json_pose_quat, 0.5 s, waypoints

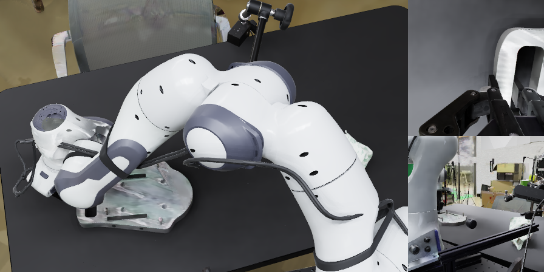R 440 486 19, 0 0 -100, -11 -99 0, 22. Camera -267 341 1251, 56 -13 -82, -21 -98 0
{"arm": {"position": [0.440, 0.486, 0.019], "rotation": [0.002, 0.998, -0.056, 0.001], "gripper": 0.022}}

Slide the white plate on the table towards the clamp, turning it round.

{"arm": {"position": [0.515, 0.440, 0.026], "rotation": [0.002, 0.942, -0.336, 0.001], "gripper": 0.000}}
